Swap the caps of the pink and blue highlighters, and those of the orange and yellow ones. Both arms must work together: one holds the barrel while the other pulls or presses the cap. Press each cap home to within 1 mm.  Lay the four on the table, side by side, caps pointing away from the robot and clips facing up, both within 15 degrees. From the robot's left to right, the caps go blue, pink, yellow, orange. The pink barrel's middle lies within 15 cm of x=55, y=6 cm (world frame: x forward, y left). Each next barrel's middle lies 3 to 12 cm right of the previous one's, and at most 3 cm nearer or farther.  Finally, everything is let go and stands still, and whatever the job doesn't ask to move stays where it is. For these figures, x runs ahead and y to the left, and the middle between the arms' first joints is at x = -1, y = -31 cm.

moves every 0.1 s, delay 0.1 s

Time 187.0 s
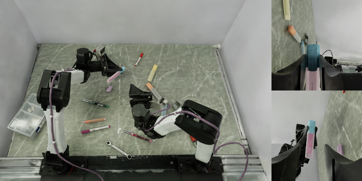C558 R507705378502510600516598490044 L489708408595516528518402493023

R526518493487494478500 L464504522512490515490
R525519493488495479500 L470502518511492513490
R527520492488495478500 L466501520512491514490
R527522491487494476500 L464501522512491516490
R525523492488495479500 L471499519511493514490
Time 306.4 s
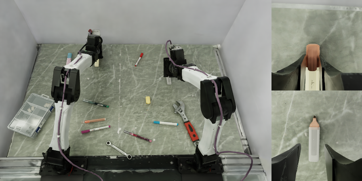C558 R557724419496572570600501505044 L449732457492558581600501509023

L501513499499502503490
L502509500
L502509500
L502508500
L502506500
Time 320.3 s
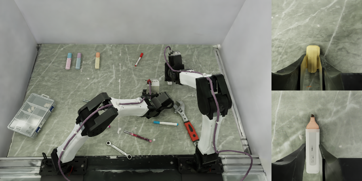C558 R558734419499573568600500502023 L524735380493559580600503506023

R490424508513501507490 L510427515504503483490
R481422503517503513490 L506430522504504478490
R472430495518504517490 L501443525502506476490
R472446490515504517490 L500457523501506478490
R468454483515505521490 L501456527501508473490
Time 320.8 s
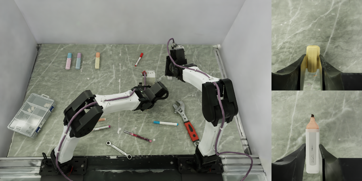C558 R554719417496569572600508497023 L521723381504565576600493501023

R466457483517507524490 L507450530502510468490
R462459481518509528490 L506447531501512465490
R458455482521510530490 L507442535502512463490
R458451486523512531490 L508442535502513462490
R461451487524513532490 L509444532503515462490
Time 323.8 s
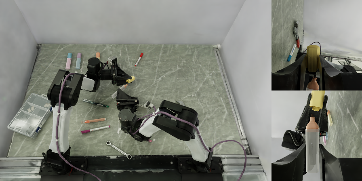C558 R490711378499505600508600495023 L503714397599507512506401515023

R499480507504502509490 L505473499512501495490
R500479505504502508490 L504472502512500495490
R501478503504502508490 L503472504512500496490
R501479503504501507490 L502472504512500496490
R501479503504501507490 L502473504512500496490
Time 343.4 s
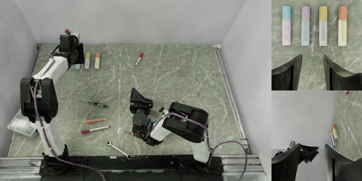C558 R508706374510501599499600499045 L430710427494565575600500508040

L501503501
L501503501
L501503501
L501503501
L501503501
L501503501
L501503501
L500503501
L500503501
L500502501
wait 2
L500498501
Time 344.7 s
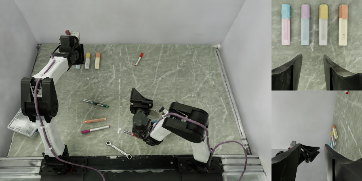C558 R508706374510501599499600499045 L430711426494566575600500508040

L499498501
L500498501
hold
hold
hold
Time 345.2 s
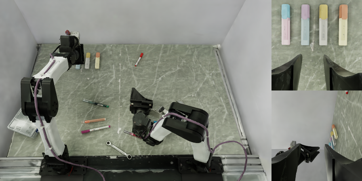C558 R508706374510501599499600499045 L430711426494566575600500508040

L499498501
L499498501
hold
hold
hold
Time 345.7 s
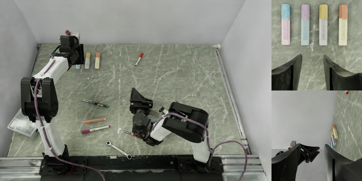C558 R508706374510501599499600499045 L430711426494566575600500508040

done
